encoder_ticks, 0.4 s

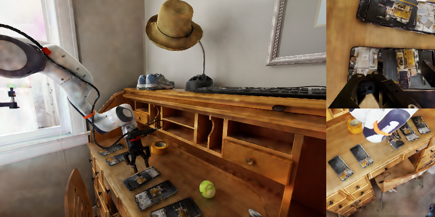R joints -10 46 4 -92 -45 123 -57, 634 -198 223, -14 -55 -82, -98 18 4, 58. Camera 232 -642 638, 78 60 -19, 61 -79 0
1931,2571,2091,999,1532,3449,1402,58

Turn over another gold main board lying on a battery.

2102,2632,1977,977,1349,3344,1604,57
